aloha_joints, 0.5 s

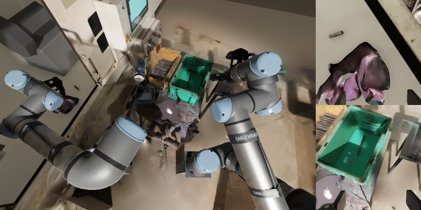R joints -72 -53 -111 -77 81 16, 374 -370 432, 49 -1 -87, -3 -100 0, 87. L joints -28 -63 -122 -69 83 114, 323 549 294, 24 19 -95, -77 -57 -31, 87. Camera -83 -41 1017, 46 0 -89, 1 -100 0
[-0.497, -1.100, -2.125, -1.201, 1.446, 1.981, 1.00, -1.264, -0.930, -1.945, -1.352, 1.421, 0.287, 1.00]

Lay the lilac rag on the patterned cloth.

[-0.481, -1.146, -2.156, -1.128, 1.435, 2.008, 1.00, -1.264, -0.930, -1.945, -1.352, 1.421, 0.287, 1.00]
